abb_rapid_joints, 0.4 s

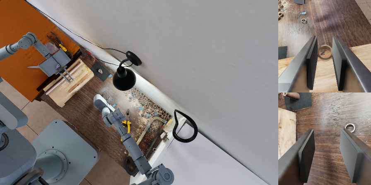R joints 18 63 1 -99 54 50 84, 448 -65 101, 27 49 -83, -4 -85 -52, 33. L joints -148 -71 118 -114 -66 86 58, 405 152 163, -10 -75 -66, -98 18 -6, 18. Camera 395 -368 1382, 17 12 -98, 64 -77 2
T_ROB_R: MoveAbsJ [17.7,63.3,1.4,-98.7,54.2,49.6,83.7], vmax, fine, tool0;
T_ROB_R: g_MoveTo 33.3;
T_ROB_L: MoveAbsJ [-148.4,-71.1,118.4,-113.7,-66.2,86.4,57.6], vmax, fine, tool0;
T_ROB_L: g_MoveTo 18.4;

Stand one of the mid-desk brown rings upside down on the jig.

T_ROB_R: MoveAbsJ [17.4,65.6,-0.5,-101.4,42.4,53.8,87.7], vmax, fine, tool0;
T_ROB_L: MoveAbsJ [-148.4,-71.1,117.0,-110.8,-67.7,87.3,52.6], vmax, fine, tool0;
T_ROB_L: g_MoveTo 12.6;
